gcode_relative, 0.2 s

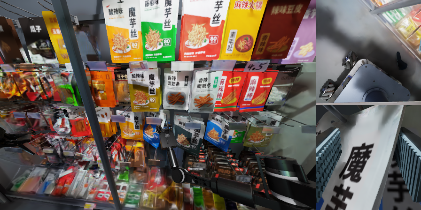R 733 -35 122, 88 18 43, 20 -98 0, 43. L 344 490 197, 29 -1 -96, 60 -78 19, 84. Base. Camera 93 -1 503, 93 0 -38, -1 -100 -1

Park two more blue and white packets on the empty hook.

T1 G91 G1 X-12.3 Y-1.4 Z-4.7 A0.4 B0.5 C9.9 S29.8
M100 (base) 0.0 0.0 -0.1
